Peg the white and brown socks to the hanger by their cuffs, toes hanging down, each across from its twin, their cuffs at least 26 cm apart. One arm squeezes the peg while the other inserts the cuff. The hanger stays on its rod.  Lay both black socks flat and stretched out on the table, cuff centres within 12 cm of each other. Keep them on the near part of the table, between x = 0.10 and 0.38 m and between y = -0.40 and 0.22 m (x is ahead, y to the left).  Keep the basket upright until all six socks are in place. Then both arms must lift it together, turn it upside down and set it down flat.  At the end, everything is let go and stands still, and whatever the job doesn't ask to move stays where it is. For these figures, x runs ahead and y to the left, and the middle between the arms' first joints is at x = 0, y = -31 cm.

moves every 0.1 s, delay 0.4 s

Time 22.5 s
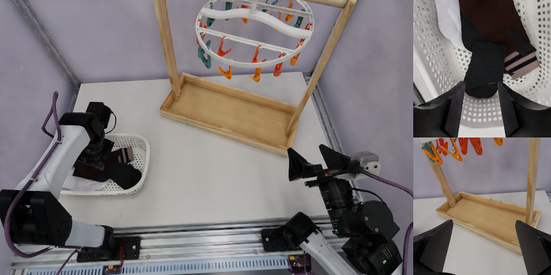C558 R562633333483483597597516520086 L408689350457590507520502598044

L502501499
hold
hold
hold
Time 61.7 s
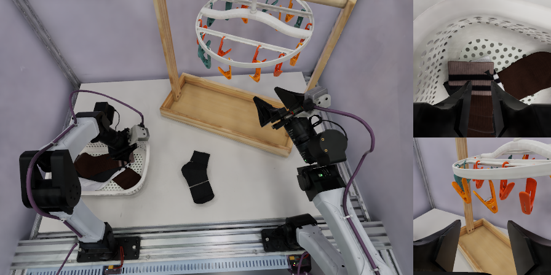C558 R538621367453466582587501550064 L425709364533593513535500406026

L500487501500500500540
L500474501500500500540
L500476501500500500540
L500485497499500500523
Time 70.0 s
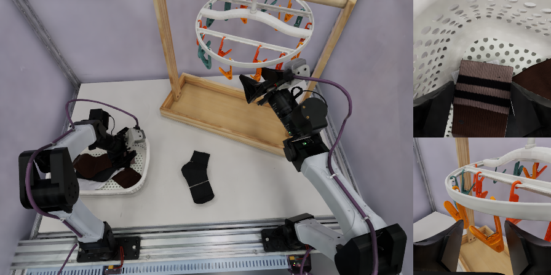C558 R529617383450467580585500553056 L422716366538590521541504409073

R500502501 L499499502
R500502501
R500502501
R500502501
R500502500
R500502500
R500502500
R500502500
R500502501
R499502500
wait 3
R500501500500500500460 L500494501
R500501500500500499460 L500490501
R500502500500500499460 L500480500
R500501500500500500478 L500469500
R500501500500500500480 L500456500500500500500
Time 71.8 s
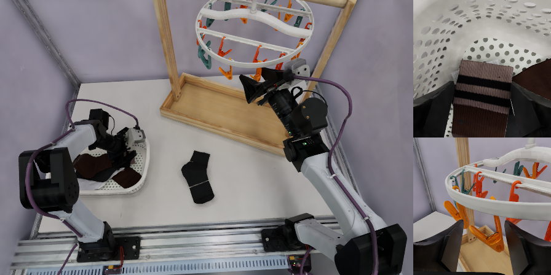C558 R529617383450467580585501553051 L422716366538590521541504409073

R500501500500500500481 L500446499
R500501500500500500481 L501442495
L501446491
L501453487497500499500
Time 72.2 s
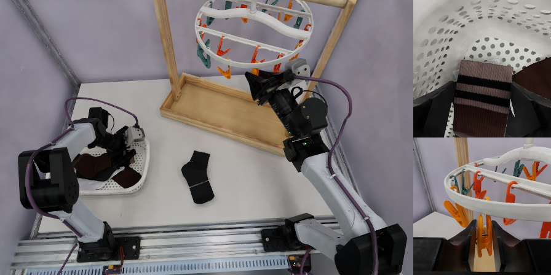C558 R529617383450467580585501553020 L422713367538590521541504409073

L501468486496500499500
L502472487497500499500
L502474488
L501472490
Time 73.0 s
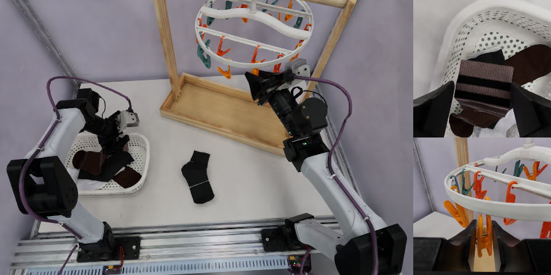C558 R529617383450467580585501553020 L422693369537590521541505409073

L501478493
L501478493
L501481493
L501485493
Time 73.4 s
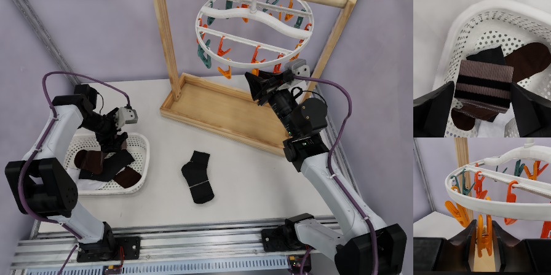C558 R529617383450467580585501553020 L422689369537590521541504409073

L502488493
L502488494
L501488495
L501489495
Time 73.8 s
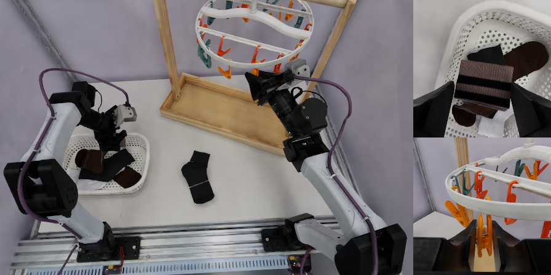C558 R529617383450467580585501553020 L422686369537590521541504409073

L501491497
L501495498
hold
hold
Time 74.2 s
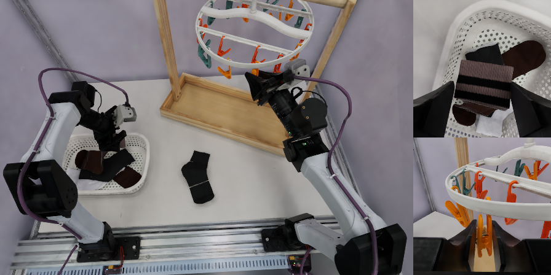C558 R529617383450467580585501553020 L422685368537590520541504409073

L501502501
L501502501
L501502501
L501502501
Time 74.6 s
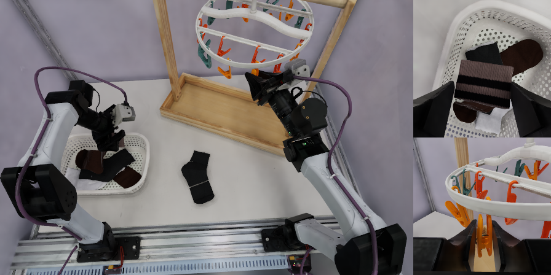C558 R529617383450467580585501553020 L422683367538590521541505409073

L501502501
hold
hold
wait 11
L503492500501499497500
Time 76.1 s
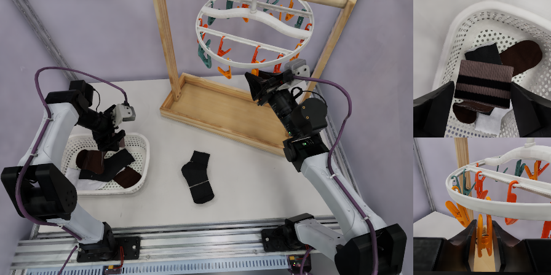C558 R529617383450467580585501553020 L422683367538590521541504409073

L506483500502498493500
L511469499504496488500
L515456500507494483500
L515456499507494484500
L518451496508493482500
L521447495508493481500
L519453496507494483500
L524452496508494481500
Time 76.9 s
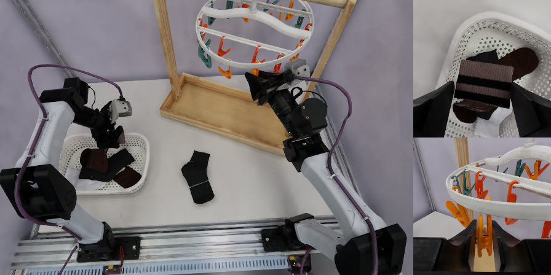C558 R529617383450467580585501553020 L424678368546585525544503410073

L529453495508493479500
L525460496507494483500
L531462497509495481500
L537466498509496480500
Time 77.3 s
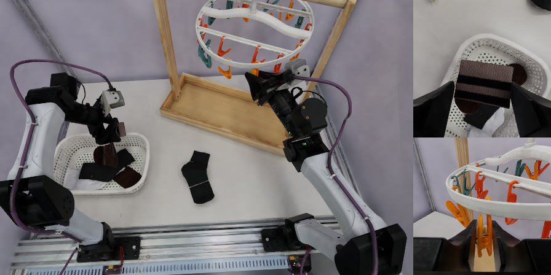C558 R529617383450467580585501553020 L428667368556576534550502413073

L534475499507497482500
L540473500509497482500
L543472501511497481500
L541476501510497482500
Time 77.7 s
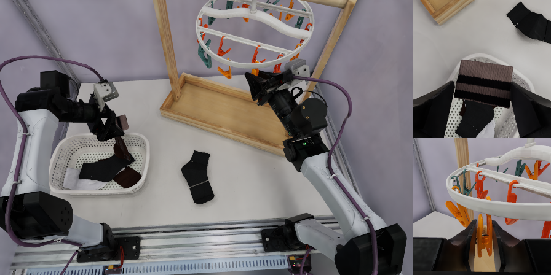C558 R529617383450467580585501553020 L434657367564564542556499417073

L544474502511498481500
L545473505513497481500
L546476505512497481500
L549475504513496481500
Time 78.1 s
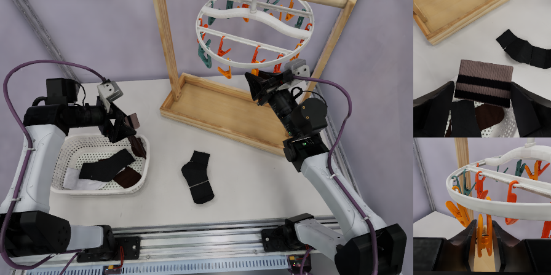C558 R529617383450467580585501553020 L445654365572551547558494418073

L547471508514494480500
L543472509515493481500
L543470510515492480500
L542468511515490479500
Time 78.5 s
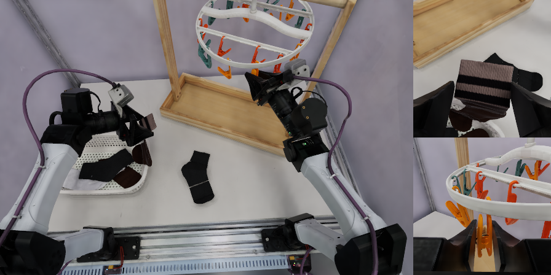C558 R529617383450467580585501553020 L458652363579537549556489418073

L541466510515490479500
L541465509515490478500
L540466510515489477500
L539469510514489477500
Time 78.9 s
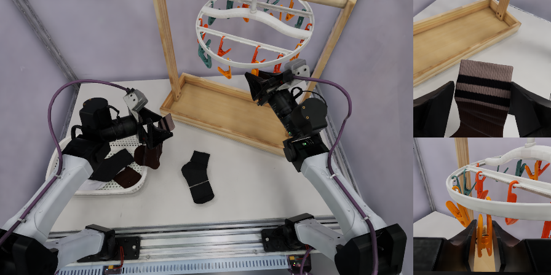C558 R529617383450467580585501553020 L471652363583524550554486417073

L539470509513489476500
L538466510514489475500
L533464509513489476500
L533463509513490476500
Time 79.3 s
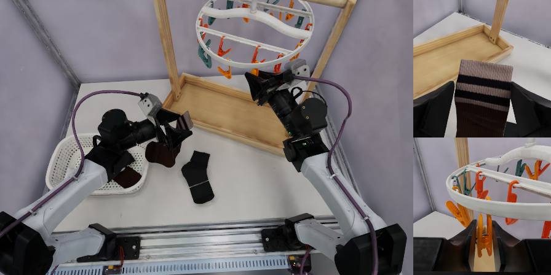C558 R529617383450467580585501553020 L487649362585505552552486416073

L533462509512490476500
L525463508511491479500
L526459510510491479500
L526451512511491479500
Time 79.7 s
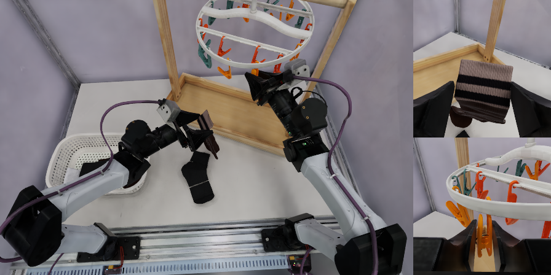C558 R529617383450467580585501553020 L501649363584490554552485416073

L530448515510492479500
L530455516508493482500
L517462513506494486500
L513465513505494488500
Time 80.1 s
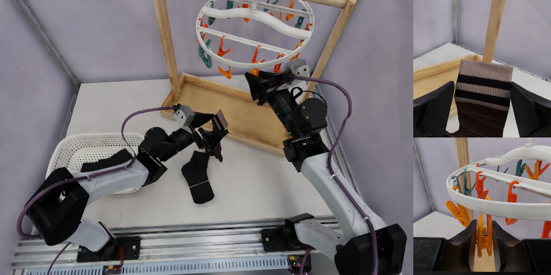C558 R529617383450467580585501553020 L511652364582483555553484417073

L511466511504495489500
L513467512504495490500
L509472508503495491500
L507476507502495492500
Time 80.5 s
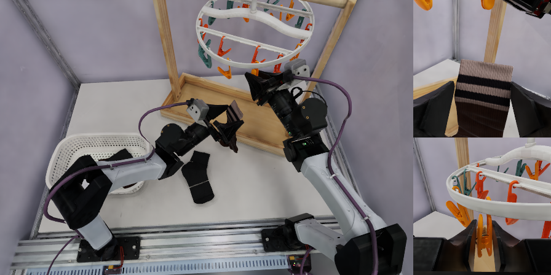C558 R529617383450467580585501553020 L522646369578472555553484417073

L506477506502496493500
L507477507502496493500
L508479506502496493500
L507481506501496494500
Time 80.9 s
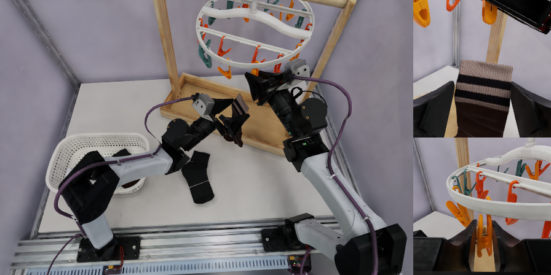C558 R529617383450467580585501553020 L526643372577468556553484417073

L507481505501496494500
L507480505501496494500
L504480504501496494500
L502481503501496494500
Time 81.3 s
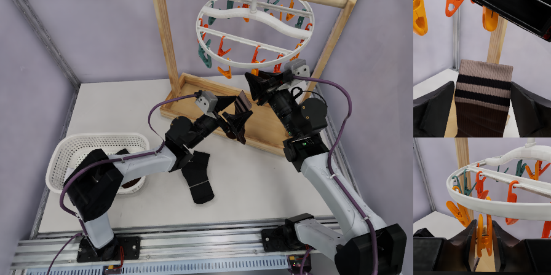C558 R529617383450467580585501553020 L529642374576467555553484417073

L499483502501496494500
L499482501501496494500
L499481501501496494500
L499481501501496494500
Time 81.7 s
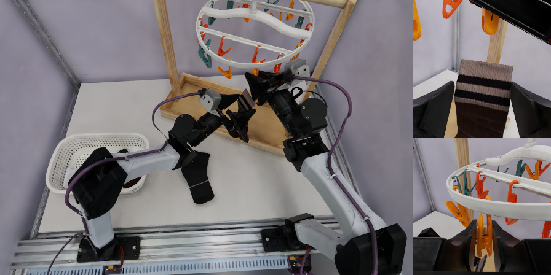C558 R529617383450467580585501553020 L531641375577467555553484417073

L499483501501496494500
L498487501501497496500
L497491501501498497500
L497493500
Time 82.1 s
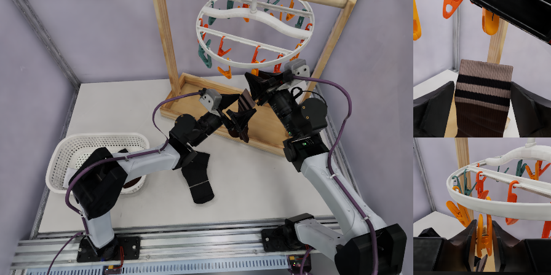C558 R529617383450467580585501553020 L531641375576467556553484417073

L498494499
L499495499
L499497499
L500498499
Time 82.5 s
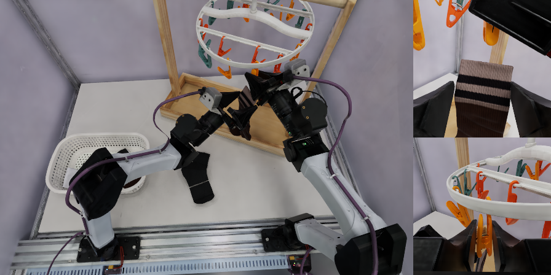C558 R529617383450467580585501553020 L531638376573465558556482419073

hold
hold
hold
L500499500501498500500
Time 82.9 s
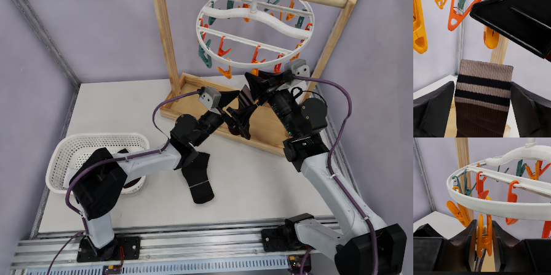C558 R529617383450467580585501553020 L531637376572463558556482419073

L500498500502495501500
L501497500503491502500
L502496499504487504500
L501495500506484505500
L500496502506482506500
L497500505504485506500
L496502506503489505500
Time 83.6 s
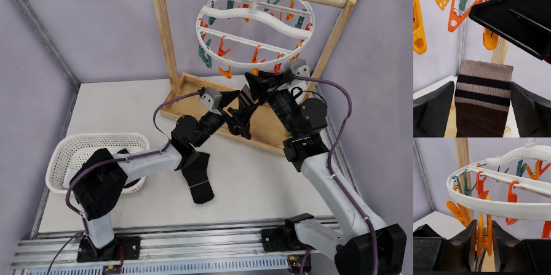C558 R529617383450467580585501553020 L531637375571462560558483420073

L496506506501493505500
L497507505501495505500
L499507503500497504500
L500506503500498504500
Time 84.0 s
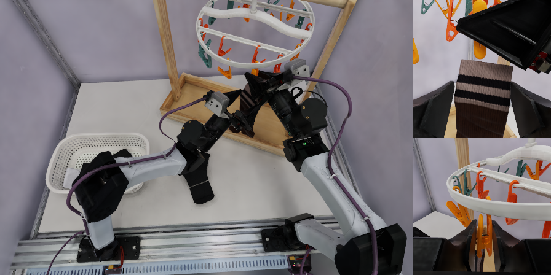C558 R529617383450467580585501553020 L532634374564460565566487426073

L500506502500499504500
L501505501500499503500
L500504500
hold
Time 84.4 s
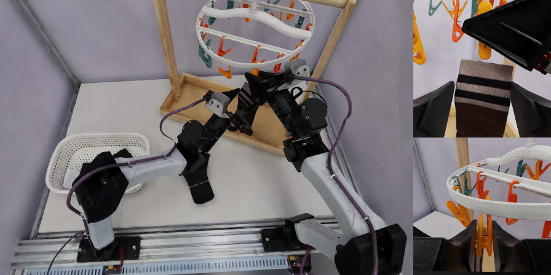C558 R529617383450467580585501553020 L531634375562460568570489430073

hold
hold
hold
L501501499501501497500
